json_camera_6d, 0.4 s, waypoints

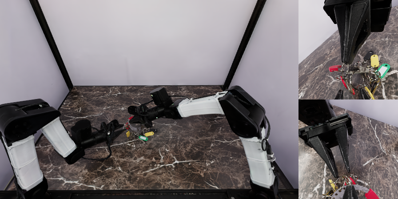R -84 106 715, -90 36 26, -17 -82 55, 2. L -131 140 722, 81 -23 53, 46 81 -35, 18. Camera 656, 0 -76 -65
{"right": {"position": [-0.084, 0.106, 0.715], "rotation": [-0.411, -0.450, -0.793, -0.169, -0.817, 0.551], "gripper": 0.002}, "left": {"position": [-0.131, 0.140, 0.722], "rotation": [0.350, -0.533, -0.770, 0.462, 0.813, -0.353], "gripper": 0.018}}

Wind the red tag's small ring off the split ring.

{"right": {"position": [-0.075, 0.128, 0.714], "rotation": [-0.423, -0.449, -0.787, -0.256, -0.774, 0.579], "gripper": 0.000}, "left": {"position": [-0.130, 0.140, 0.722], "rotation": [0.353, -0.526, -0.773, 0.461, 0.817, -0.345], "gripper": 0.018}}
